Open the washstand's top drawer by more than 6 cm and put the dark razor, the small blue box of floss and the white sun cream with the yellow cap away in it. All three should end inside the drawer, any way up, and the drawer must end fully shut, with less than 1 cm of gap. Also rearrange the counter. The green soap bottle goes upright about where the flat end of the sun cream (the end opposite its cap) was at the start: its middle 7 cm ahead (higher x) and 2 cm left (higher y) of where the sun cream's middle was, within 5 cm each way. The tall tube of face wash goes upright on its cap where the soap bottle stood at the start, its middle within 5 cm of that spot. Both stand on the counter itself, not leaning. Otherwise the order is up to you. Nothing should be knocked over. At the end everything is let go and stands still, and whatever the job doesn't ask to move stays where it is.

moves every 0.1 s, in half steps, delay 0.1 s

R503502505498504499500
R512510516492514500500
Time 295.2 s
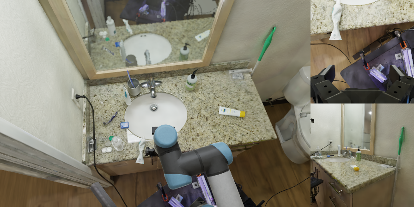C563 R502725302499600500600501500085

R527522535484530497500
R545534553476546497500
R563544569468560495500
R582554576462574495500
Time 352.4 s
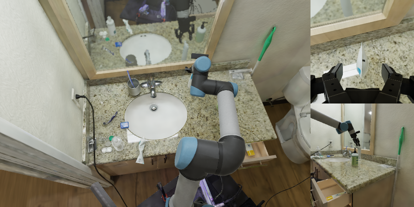C563 R556752437506588547599500487061

R498470485
R500468487
R500466487
R500466487
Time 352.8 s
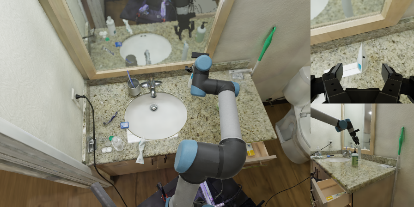C563 R556747434506588547599500487061

R499462489500500500494
R501462490500500500494
R501460490500500500493
R501460490
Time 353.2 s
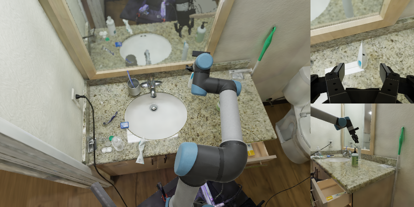C563 R556742432506589546599500487056

R498458491
R500458492
R500458492502500501495
R498458491502500501495
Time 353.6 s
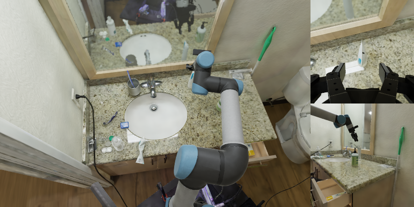C563 R555737430506589545599500487053

R499460489502500501494
R499458489
R501458490
R500458492
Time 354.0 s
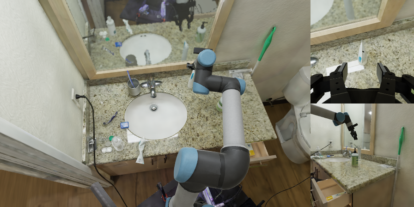C563 R555732428506589545599500487047

R498460491502500499495
R498458491502500499495
R500468494
R501478498
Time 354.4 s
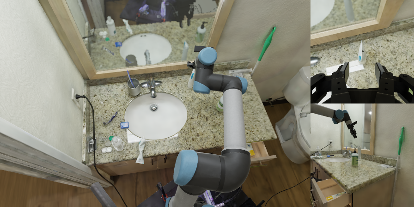C563 R555727426506589546599500487042

R500488500
R500488500
R500490500
R500490500
R500492500
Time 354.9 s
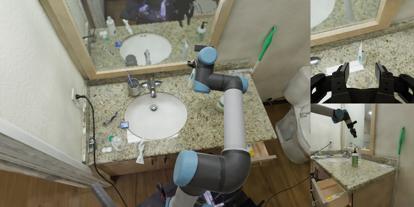C563 R555726426506589546599500487042

R500494500
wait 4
R491504502499500502500
R465518504496502507500
R424538509492504514500
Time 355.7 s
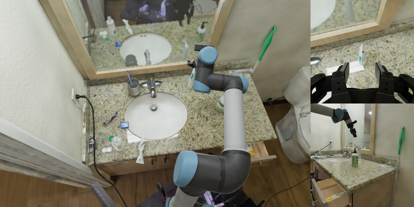C563 R554725426506589546599500487042

R380560511486508521500
R344578506480510525500
R313592497473514528500
R289604486467516528500
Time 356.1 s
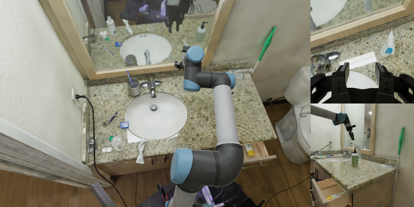C563 R532735428496593538598512481042

R273612471463518527500
R264616451459520526500
R262618430456522521500
R265616414454524514500
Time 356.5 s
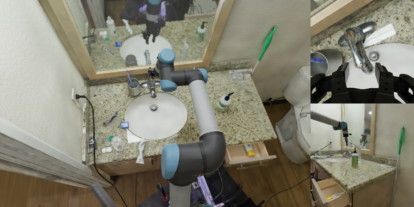C563 R492754421483597517592522466042

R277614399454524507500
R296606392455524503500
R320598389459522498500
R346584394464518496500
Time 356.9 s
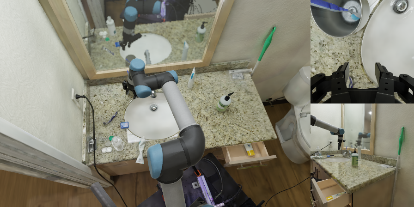C563 R453773403479597492584514448042

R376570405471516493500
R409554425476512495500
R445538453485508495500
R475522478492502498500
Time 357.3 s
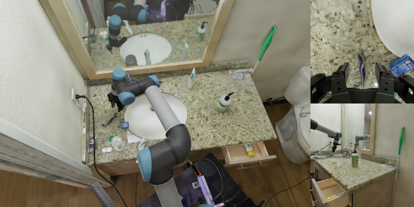C563 R432783388480595477579502439042

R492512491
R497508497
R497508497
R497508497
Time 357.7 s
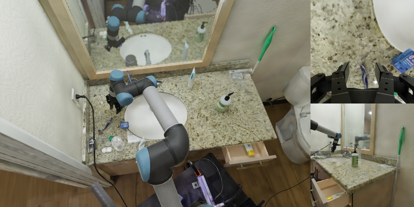C563 R430784386481595476579500438042

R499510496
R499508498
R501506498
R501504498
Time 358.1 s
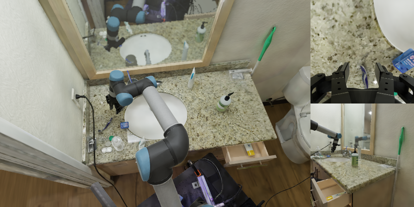C563 R430785386481595476579500438042

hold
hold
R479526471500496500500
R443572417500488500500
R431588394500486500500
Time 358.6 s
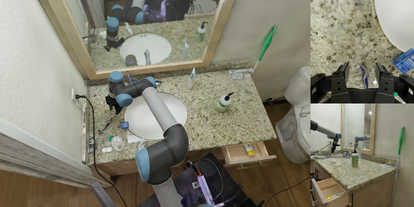C563 R428788383481595475580500439042

R456556429500490500500
R488512478
R501496498
R500496500
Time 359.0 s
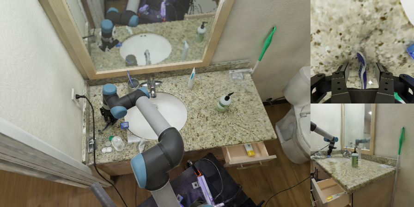C563 R420798372483595474583500444042

R500496500
R500496500
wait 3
R500498500500500500460
R500500500500500500460
R500500500500500500461
R500500500500500500476
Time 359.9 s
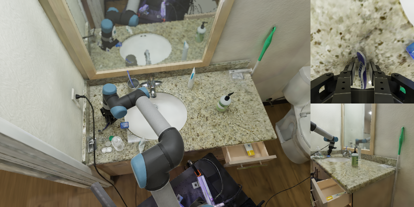C563 R420797372483595474583500444018

R502500501500500500488
R502500501500500500488
R500500500500500500488
hold
R500490500
R500478500
R500468500
R499462502
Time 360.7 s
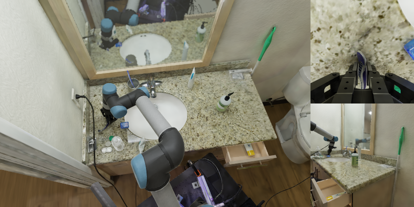C563 R421795372483595474583499444012

R497460503
R496460505
R496472505
R496484505
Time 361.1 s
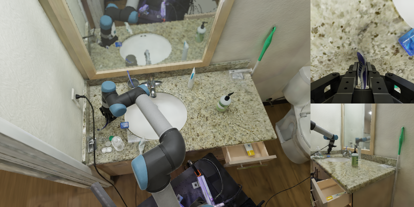C563 R421790371483595474583499444012

R496492505
R496492505
R496492505
R496492505
R499496504
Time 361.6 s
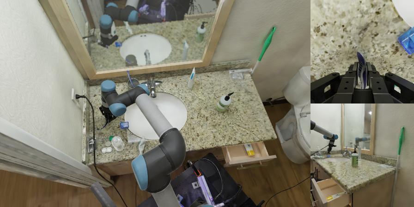C563 R421789372483595474583500444012

hold
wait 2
R515496506501504498490
R561492526500516494490
R629486550500532485490
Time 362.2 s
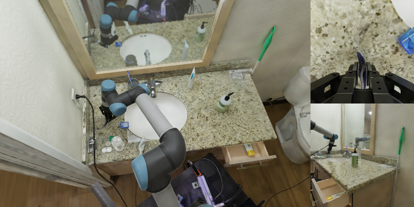C563 R422788373483595475582499443012

R704482566499548477490
R766478566496562470490
R819474548494576465490
R719486521495552476490
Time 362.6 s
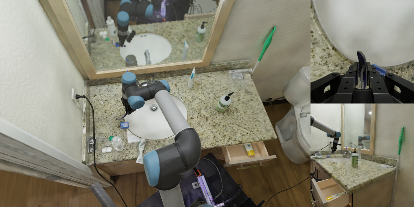C563 R459783385490597479559489420012

R738486497495556474490
R780484468493568467490
R747486468494562471490
R744486436492564471490
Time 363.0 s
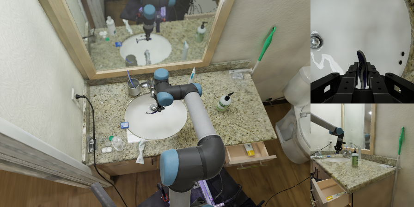C563 R508779384499598478520479404012

R766488397489572466490
R732490406490564470490
R708492382490562470490
R708494344489570467490
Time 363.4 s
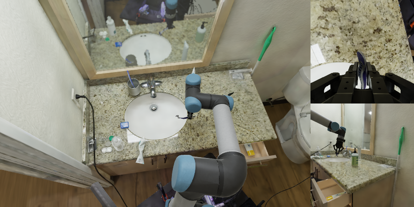C563 R549776370508596472477475406012

R681494359490560472490
R646498351489558474490
R633502333488560471490
R657504277484578464490
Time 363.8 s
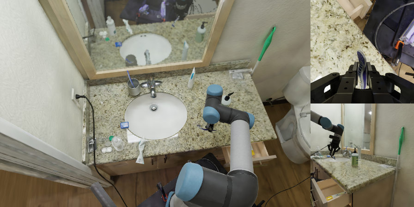C563 R581774345512592463439478424012

R611506299484566468490
R573508330486554475490
R543508369489538480490
R520508416491524489490
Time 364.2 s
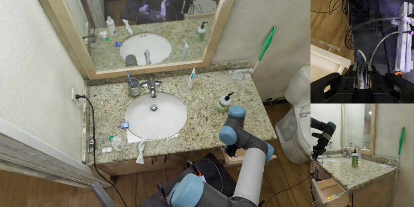C563 R601774311513586451411488456012

R506508460495510496490
R498508485
R496508493
R496508493
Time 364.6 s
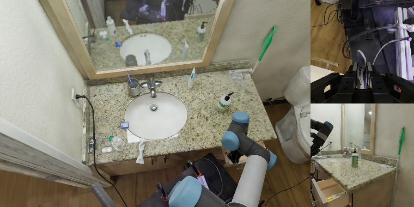C563 R603774304512585448408491463012

R496508493
R496508493
R497506495
R499504498
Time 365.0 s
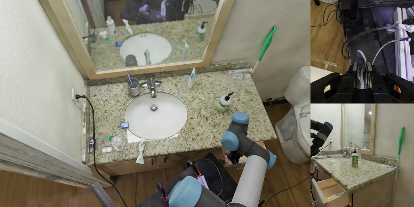C563 R603774304512584448408490463012

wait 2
R517504507499504498490
R562516531495512494490
R623536555493522490490
R671560571492528485490
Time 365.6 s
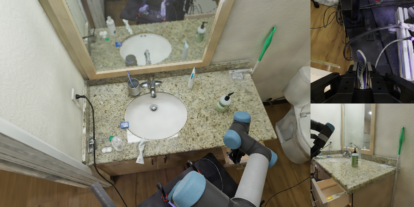C563 R609777306511583445406491467012

R685578565492530483490
R667582549494526484490
R618562531497518489490
R558528515498510493490
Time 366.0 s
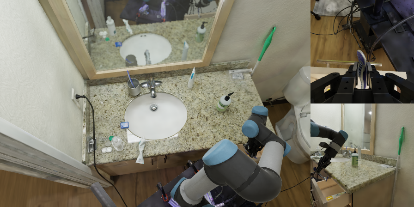C563 R639791316508579439401498484012

R519502508
R507494506
R506494508
R506494508
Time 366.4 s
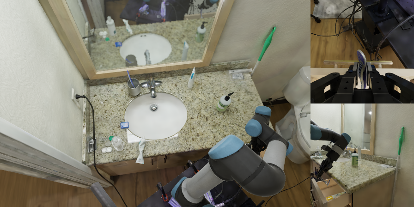C563 R643793317507578438401499487012

R503496505
R501498502
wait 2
R500508508
R499518512
R499526516
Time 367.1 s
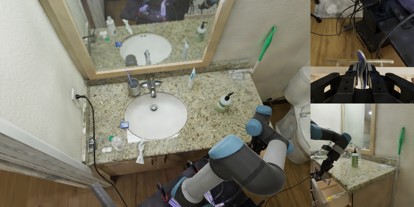C563 R644794318508578439401500487012

R497528516
R497528516
R497528516498500499490
R497528516500500500490
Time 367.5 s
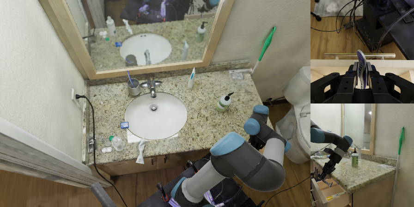C563 R643798321508578438401500487012

R497528516504500501490
R498530514512500501490
R497532512520498504490
R494536507527498506490
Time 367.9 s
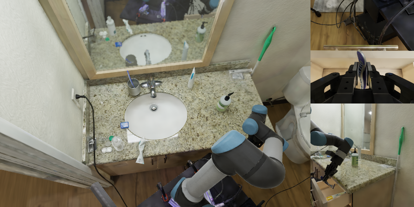C563 R643803324508581442401501487012

R494534505533500508490
R495534503536500506490
R493534502536500506490
R493534502536500506490
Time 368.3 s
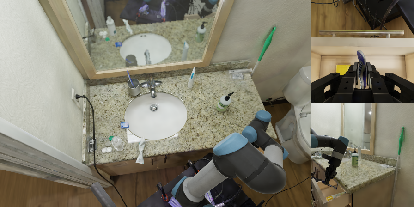C563 R643809326506592461401500487012

R493534504536500506490
R493534504538500507490
R491534503538500507490
R493534502538500507490
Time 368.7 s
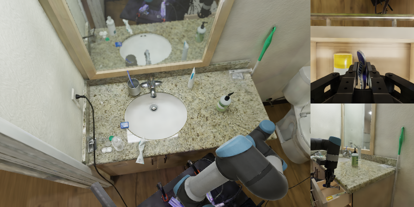C563 R643814328503599483401500486012

R493534502536500506490
R493532502534500506490
R491534503532500505490
R491534503526500505490
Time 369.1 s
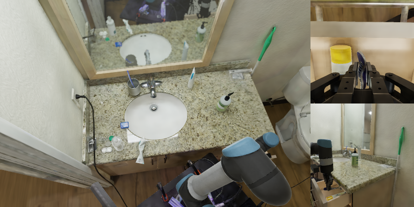C563 R643819330500600506401501487012

R489536501522500504490
R490536499513500504490
R490536499510500503490
R490528497503500503514
